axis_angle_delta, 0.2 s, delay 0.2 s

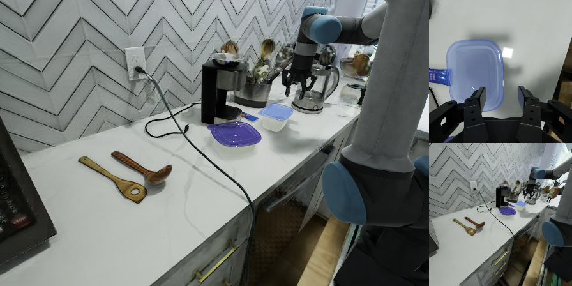R 480 -316 161, 0 0 -100, -98 -20 0, 45. Camera 86 547 477, 58 -61 -54, -70 -71 5

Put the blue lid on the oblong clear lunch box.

done
